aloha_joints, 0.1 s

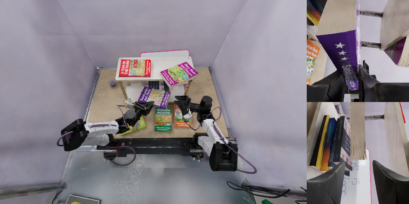R joints 0 51 20 20 -77 -96, 243 -150 230, 23 97 -6, 11 4 99, 46. L joints -61 66 20 42 -30 -96, 227 13 221, 86 -51 -8, 11 3 99, 19. Camera -176 -3 952, 49 1 -87, 0 -100 -1
[-1.060, 1.145, 0.353, 0.728, -0.520, -1.677, 0.22, -0.004, 0.895, 0.356, 0.341, -1.347, -1.674, 0.52]

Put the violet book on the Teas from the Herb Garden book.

[-1.053, 1.261, 0.490, 0.725, -0.639, -1.652, 0.00, -0.055, 0.786, 0.392, 0.189, -1.257, -1.643, 0.52]
